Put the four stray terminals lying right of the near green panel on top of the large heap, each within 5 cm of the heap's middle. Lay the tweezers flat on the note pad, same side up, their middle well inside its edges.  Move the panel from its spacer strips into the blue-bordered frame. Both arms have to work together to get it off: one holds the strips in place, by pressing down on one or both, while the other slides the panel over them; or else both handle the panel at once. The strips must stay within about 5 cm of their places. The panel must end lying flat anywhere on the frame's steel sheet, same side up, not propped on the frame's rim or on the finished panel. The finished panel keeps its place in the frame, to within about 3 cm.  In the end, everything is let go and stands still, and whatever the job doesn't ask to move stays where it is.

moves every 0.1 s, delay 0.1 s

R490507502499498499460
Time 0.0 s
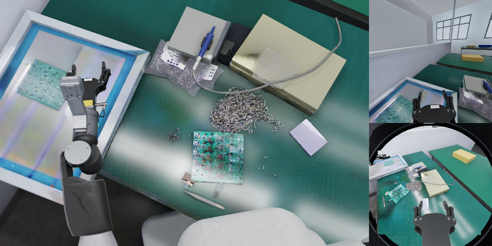C573 R608698317454558567583501555071e618691201 L431724361491523597600502508071e449723218

R480514503498495498460
R464524506497491496469e509488499
R454531508496489495488e514486503
R444538506494487495500
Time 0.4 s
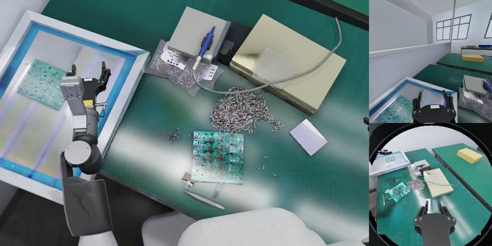C573 R599704319452561563579499561030e621689202 L431724361491523597600502508071e449723218

R442538507494486495500
R440538506494485495500
R440537506494485494500
R439536501494485494500
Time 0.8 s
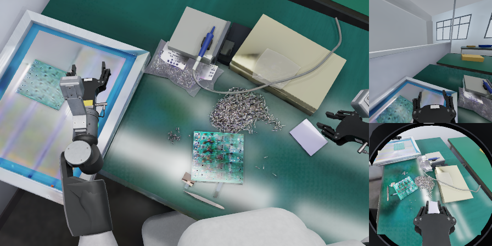C573 R576720321447570548567499575029e628687211 L431724361491523597600502508071e449723218

R439535497495485494500
R439534490494485493500
R440532485493485492500
R441528479491489488500
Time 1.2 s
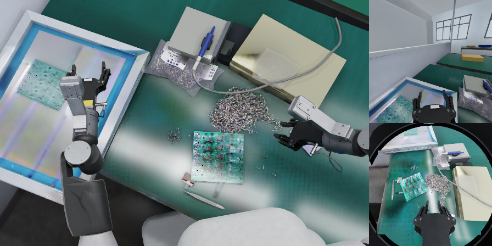C573 R553736317447579531551501586029e634687231 L431724361491523597600502508071e449723218

R444526475490493484500
R441519469490493483500
R444521464489492480500e471477624
R451527454488492474500e448483626
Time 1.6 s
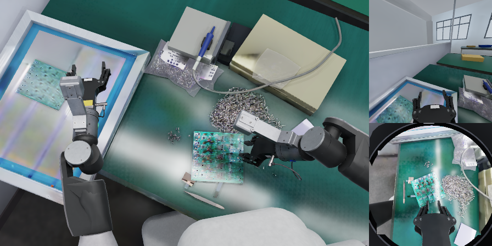C573 R534744307455588517545506589029e631690254 L431724361491523597600502508071e449723218

R452533443486491468500e421491626
R454535435485489464500e401490623
R457536431486487461500e384483618
R471533439489486461500e387475602
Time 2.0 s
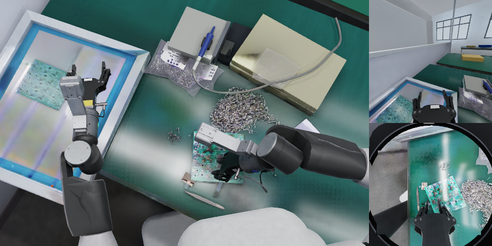C573 R513749293463593501545517588029e615691281 L431724361491523597600502508071e449723218

R484528452494486464500e397469581
R498518476500489473500e428472552
R501505500504494489500e467483521
R500500505
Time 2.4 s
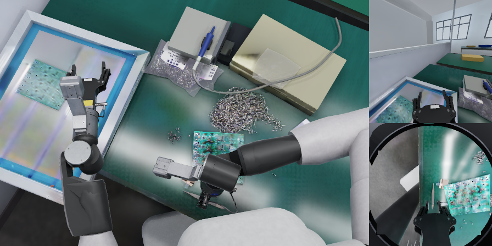C573 R507757278496599491538510592029e588686303 L431724361491523597600502508071e449723218

R500500502
hold
hold
R502509498504502497500
R503518495509503495500
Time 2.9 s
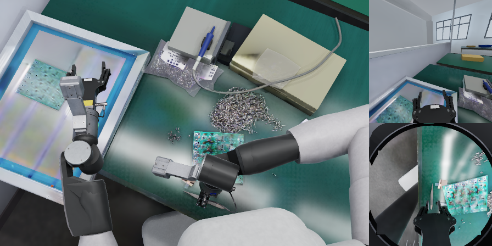C573 R507758279497600493539508592029e586684304 L431724361491523597600502508071e449723218

R501519492506501497500e482492508
R500517495
R501512501
R501509499e493490506
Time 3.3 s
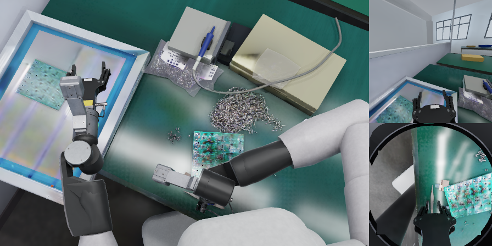C573 R508765277500600500541500591029e581683305 L431724361491523597600502508071e449723218

R500506498e490483509
R500503503
R500502503
R499503501e492487506
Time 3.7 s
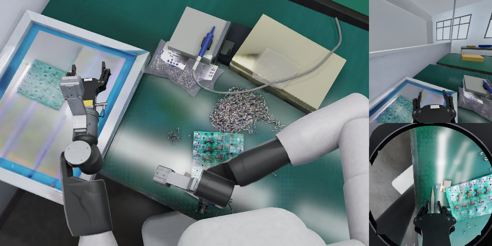C573 R508767277500600500541500591029e579679307 L431724361491523597600502508071e449723218

R500503500e492487506
R502502501
R502502500
R502502500
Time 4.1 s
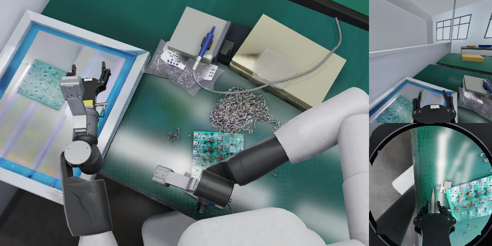C573 R507767277499600500541501591028e577676308 L431724361491523597600502508071e449723218

R502502500
R502502500
R502502500
R502502500
R502502500
R502502500
R502502500
R502502500
R502502500
R502502500500500499494
R502501500500500499494
R502501500500500499489
R501501499500500499489e492487505
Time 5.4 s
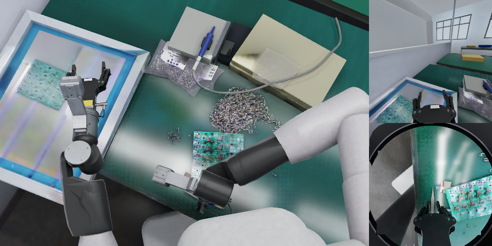C573 R508767277500600500541500591022e577676309 L431724361491523597600502508071e449723218

R500501500500500500490e491485506
R501501502501499500492
R500501501501500500494
R500502499499500500495
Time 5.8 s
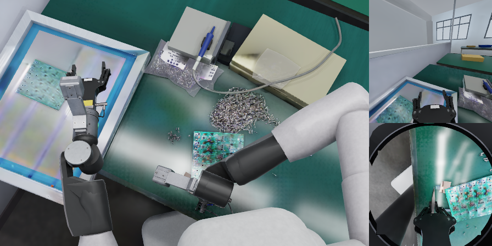C573 R508768277500600501540499591009e575673310 L431724361491523597600502508071e449723218

R500496498499500500495e495487504
R500491498499500500495e495483505
R505480504500500500504
R511473508
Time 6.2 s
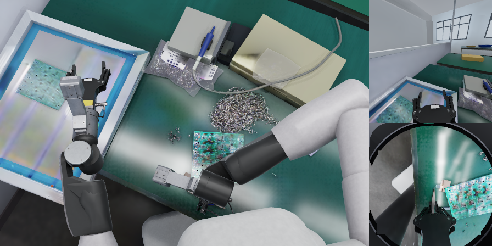C573 R509766277501600499540500592009e576669310 L431724361491523597600502508071e449723218

R528476522
R543484531
R554489537
R556490535
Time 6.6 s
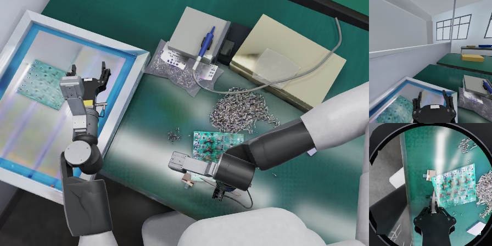C573 R521758286500600500539500592009e591661309 L431724361491523597600502508071e449723218

R557491535500501501500
R557492533
R558495531
R557496529
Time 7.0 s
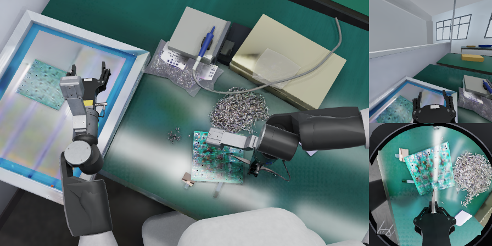C573 R544755301500600501537499593009e616656297 L431724361491523597600502508071e449723218

R558499527e534486462
R558501526e527484465
R557502526
R556503525
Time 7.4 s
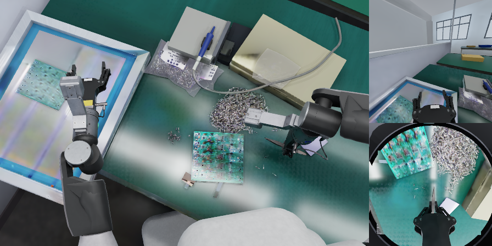C573 R568756313501600500538499592009e630653282 L431724361491523597600502508071e449723218

R546507520
R537510516
R519516508
R507520503
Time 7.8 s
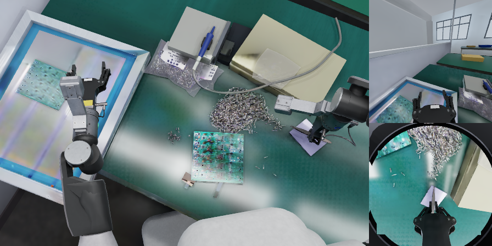C573 R585759322501600501539499592009e635651275 L431724361491523597600502508071e449723218

R498517497e497509506
R497512496e498509503
R495506496
R495503497
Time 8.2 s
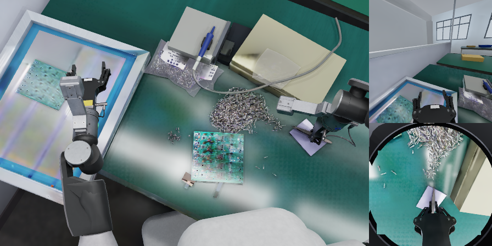C573 R588766323501600501540499591009e634653276 L431724361491523597600502508071e449723218

R494499500
R493499499
R493499499
R493499499
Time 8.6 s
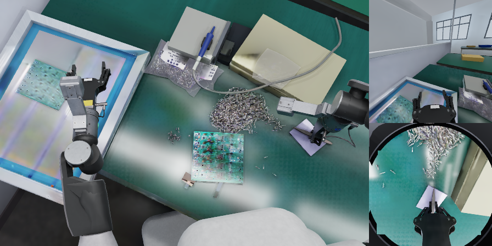C573 R588766323501600501540499591009e634654276 L431724361491523597600502508071e449723218

R496499499
R498499500
hold
hold
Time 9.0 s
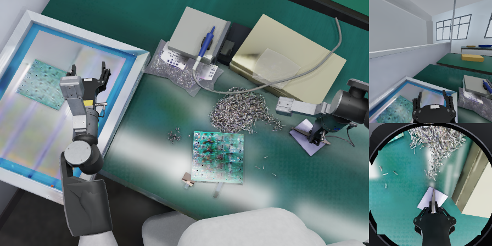C573 R587766322500600500540500592009e634653276 L431724361491523597600502508071e449723218

hold
hold
R500499500500499500514
R500498500500499500511
R497486498500500500508
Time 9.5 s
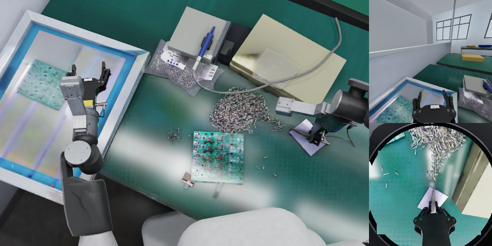C573 R587766322500600500539500592015e634653276 L431724361491523597600502508071e449723218

R496475496
R479475483501506500500
R464481470501512500500
R452496454500513501500
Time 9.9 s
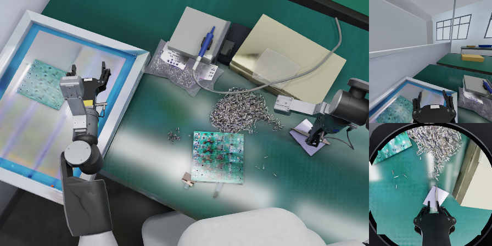C573 R584759320500600500544500590019e635653274 L431724361491523597600502508071e449723218

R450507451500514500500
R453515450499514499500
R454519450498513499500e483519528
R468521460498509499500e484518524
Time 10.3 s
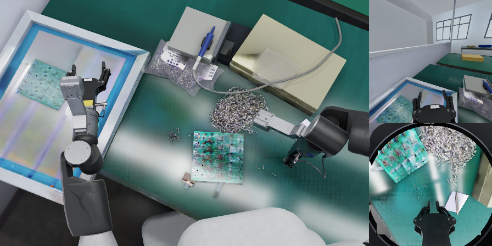C573 R565760304499600502561499579019e633657277 L431724361491523597600502508071e449723218

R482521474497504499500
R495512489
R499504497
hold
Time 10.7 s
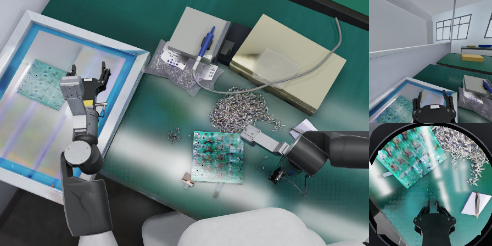C573 R559765295500600500566500575019e628661284 L431724361491523597600502508071e449723218

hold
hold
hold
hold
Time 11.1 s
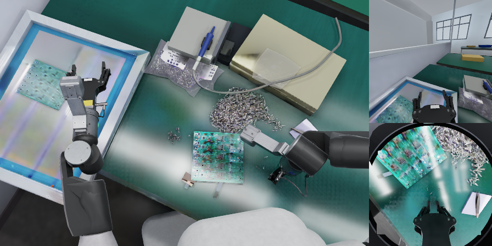C573 R559765295500600500566500575019e628661284 L431724361491523597600502508071e449723218

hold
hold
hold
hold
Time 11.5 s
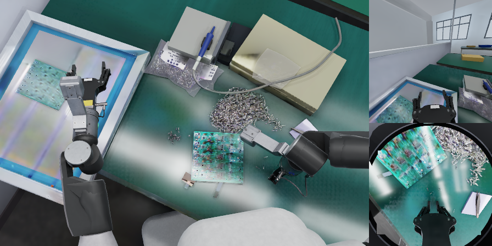C573 R559766295500600500566500575019e629661283 L431724361491523597600502508071e449723218

hold
R509497503
R519493506
R533493513
R541496516
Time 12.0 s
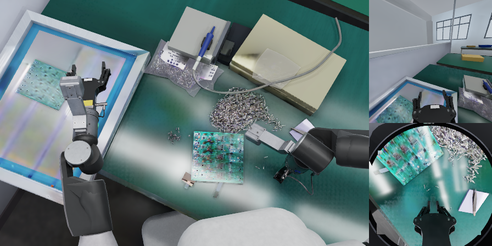C573 R564764296500600499565501576019e631659279 L431724361491523597600502508071e449723218

R540499516501501500500
R533500512
R523504507
R516507505
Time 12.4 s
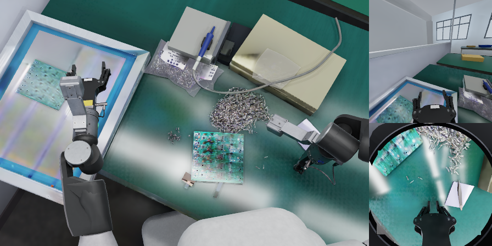C573 R577764302500600500565500576019e637656270 L431724361491523597600502508071e449723218

R507505502
R503502500
hold
hold
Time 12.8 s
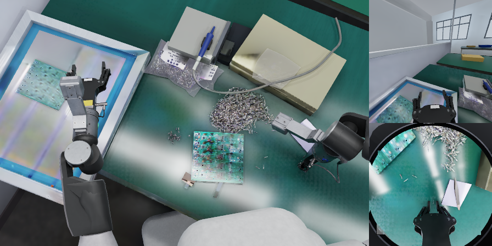C573 R580766303500600500566500576019e638656268 L431724361491523597600502508071e449723218

R502505500500501500495
R502509500500502500495
R501508499500501500495
R500505499499500500495
R500503500500500500495
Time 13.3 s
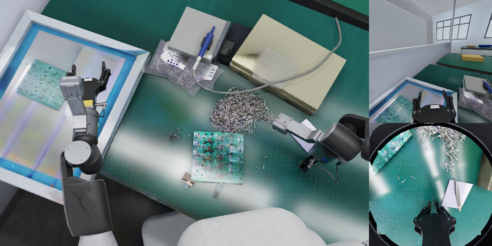C573 R580768303500600500567500574013e637657269 L431724361491523597600502508071e449723218

R501503500500500500495
R501503500500500500495
R501502500500500499495
R501502500
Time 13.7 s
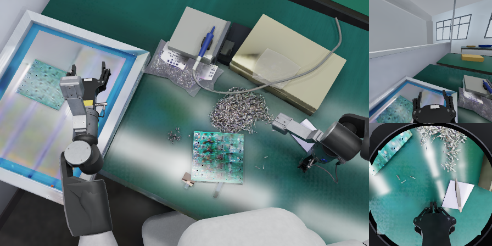C573 R580768303499600500567501574004e637657270 L431724361491523597600502508071e449723218

R501502499
R501499499
R501497499
R500490500500500500508
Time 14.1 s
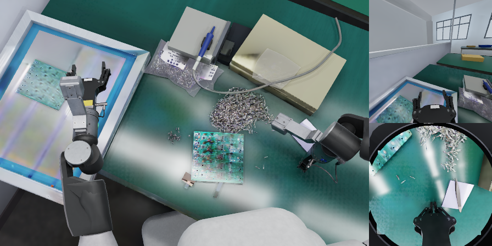C573 R580768303500600500567500574003e637657270 L431724361491523597600502508071e449723218

R498483503
R487480516501498501500
R477479527501496501500
R463485542502494500500
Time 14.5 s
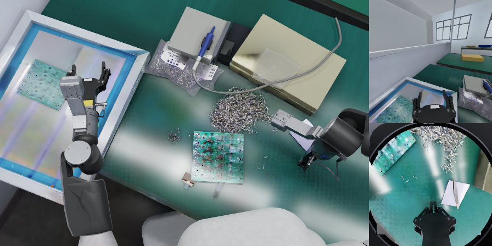C573 R577763305500600498566501575003e636656272 L431724361491523597600502508071e449723218

R456492550502494500500
R452496552501492500500
R453496551501492500500e455495553
R453496549501493500500e453492547
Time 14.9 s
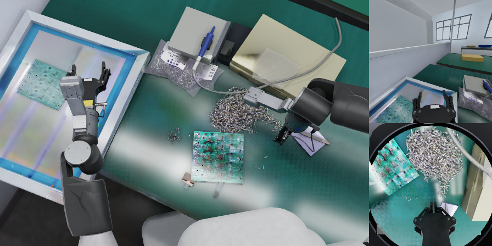C573 R560760322500600499559501581003e623658290 L431724361491523597600502508071e449723218

R456495549501494500500
R464500541501494500500
R471504532501495500500
R479509522501497500500
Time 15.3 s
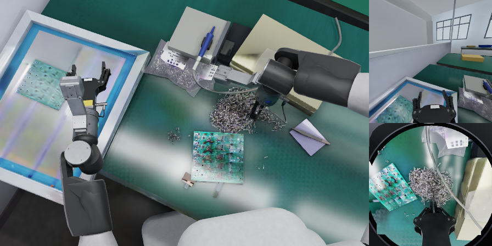C573 R545759337500600499553501585003e607656303 L431724361491523597600502508071e449723218

R485513515501498499500e471493514
R493509507e481491509
R499501505
R500498503
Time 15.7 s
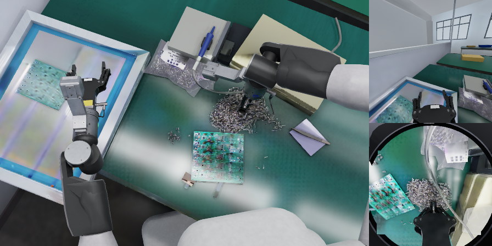C573 R538763344500600500550500587003e596655308 L431724361491523597600502508071e449723218

hold
hold
R500498500500499500516
R500498500500499500516
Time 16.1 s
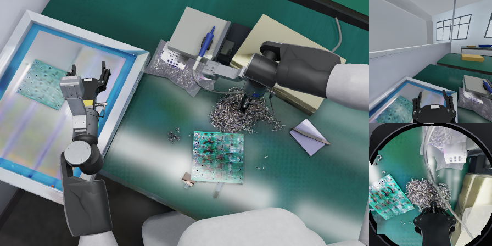C573 R538763344500600500550500587005e596654308 L431724361491523597600502508071e449723218

R501491495500499500512
R502484489e505479498
R505488472500497501500e513479494
R510494460501494500500
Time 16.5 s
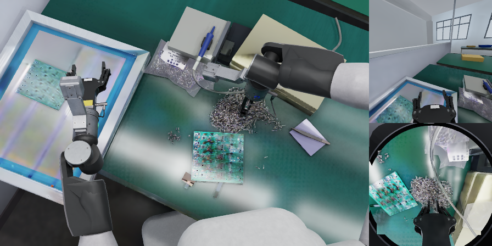C573 R539759340500600500548500587019e598651307 L431724361491523597600502508071e449723218

R511500444499493500500
R510501439499492500500
R510502437499491500500
R510502438499492501500
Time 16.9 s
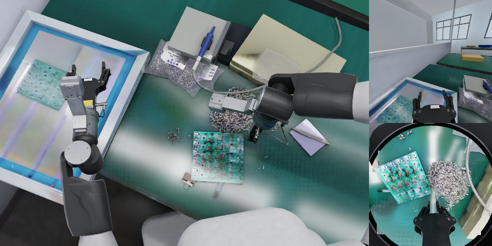C573 R544759320501600501539499592019e607649303 L431724361491523597600502508071e449723218

R508507449499494501500
R507513459499495500500
R505515474499497500500
R503515483
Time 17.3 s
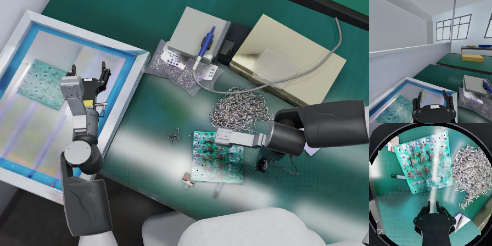C573 R547762302500600501531499595019e613651299 L431724361491523597600502508071e449723218

R501509494
R501504497
hold
hold
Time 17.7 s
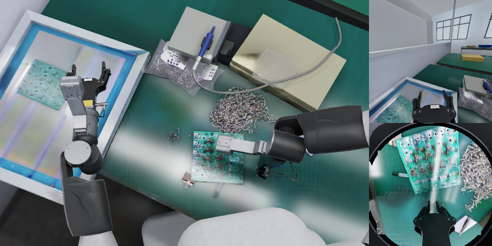C573 R548765299500600500531500595019e613653299 L431724361491523597600502508071e449723218

hold
R499505499500501500495
R497509500500502500495
R498508499499502500495
R499504499499501500495
R499502500500500500495
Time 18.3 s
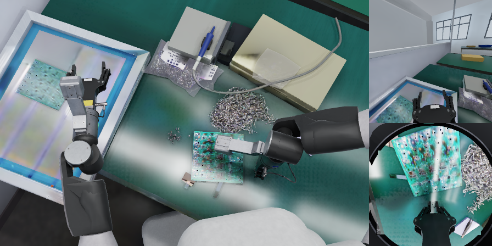C573 R547768299500600500533500594013e612654300 L431724361491523597600502508071e449723218

R500503500500500500495
R500503501500500500495e502506498
R501503502500500500495e503506498
R502502501
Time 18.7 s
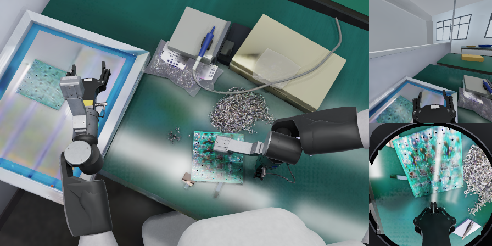C573 R546768299500600499532501595002e612655300 L431724361491523597600502508071e449723218

R502502501
R502499501
R502496501
R501489502501500499508
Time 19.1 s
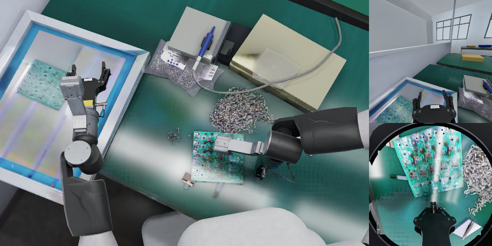C573 R547768299500600499533501595001e612655300 L431724361491523597600502508071e449723218

R499483503
R494480520501496501500
R492479535500493501500
R488485556501490500500
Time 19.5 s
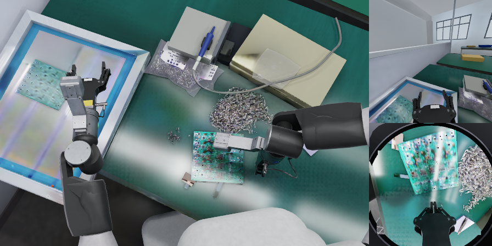C573 R546763303500600498529502596002e612652300 L431724361491523597600502508071e449723218

R484491565502488500500
R485494568502488499500
R486495565502488499500
R489499555502490499500
